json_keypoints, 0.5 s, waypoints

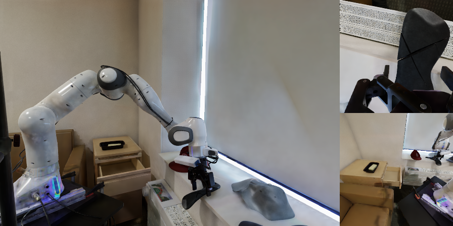R 336 -613 69, -13 -17 -98, 49 85 -22, 90. Camera -369 -801 521, 88 45 -12, 46 -89 2
{"arm": {"points": [351.6, -592.3, 185.9, 309.1, -659.6, 80.7, 362.5, -566.5, 56.9]}}

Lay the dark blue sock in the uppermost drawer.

{"arm": {"points": [354.4, -600.3, 179.1, 315.0, -670.5, 74.6, 367.2, -577.3, 49.9]}}
